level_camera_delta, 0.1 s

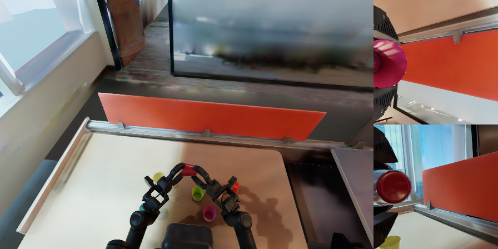R 60 971 521, -70 5 71, -2 100 -9, 84. L 10 973 537, 68 7 73, 1 -100 9, 76. Camera 1241, 2 75 67, 100 -3 0

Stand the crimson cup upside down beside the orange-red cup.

R498500501500499500464 L502500499500500500486
